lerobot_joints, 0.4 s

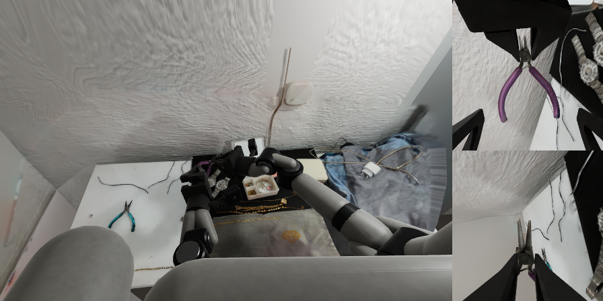R joints -8 17 -33 -89 104 28 11, 529 88 150, 46 81 -35, -19 -29 -94, 15. L joints 35 34 -25 -136 -75 33 -6, 451 127 158, 96 0 -28, -27 -23 -94, 89. Torso joints 703. Base. Camera 64 59 680, 70 0 -72, -1 -100 0
{"right_j1.pos": -8.2, "right_j2.pos": 16.6, "right_j3.pos": -33.5, "right_j4.pos": -88.8, "right_j5.pos": 103.9, "right_j6.pos": 27.8, "right_j7.pos": 11.3, "right_grip.pos": 17, "left_j1.pos": 35.0, "left_j2.pos": 34.1, "left_j3.pos": -24.9, "left_j4.pos": -135.8, "left_j5.pos": -74.8, "left_j6.pos": 32.7, "left_j7.pos": -5.6, "left_grip.pos": 98, "t1.pos": 703.2, "forward.pos": 0.0, "left.pos": 0.0, "turn_left.pos": 0.0}

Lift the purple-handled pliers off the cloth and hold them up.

{"right_j1.pos": -8.2, "right_j2.pos": 16.6, "right_j3.pos": -33.5, "right_j4.pos": -88.8, "right_j5.pos": 103.9, "right_j6.pos": 27.8, "right_j7.pos": 11.3, "right_grip.pos": 0, "left_j1.pos": 32.3, "left_j2.pos": 33.3, "left_j3.pos": -25.1, "left_j4.pos": -133.6, "left_j5.pos": -74.3, "left_j6.pos": 32.8, "left_j7.pos": -6.7, "left_grip.pos": 100, "t1.pos": 703.2, "forward.pos": 0.0, "left.pos": 0.0, "turn_left.pos": 0.0}
